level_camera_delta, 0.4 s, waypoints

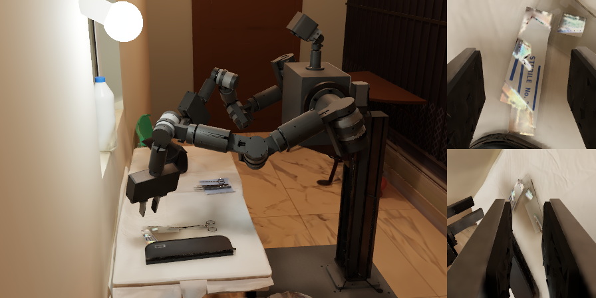R -158 592 1736, -42 66 -62, 32 75 58, 11. L -240 725 1421, -22 93 30, 79 0 61, 35. Camera 833, 0 34 94, 100 0 0

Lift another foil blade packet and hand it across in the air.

R500500500500500500499 L519589478491515498499
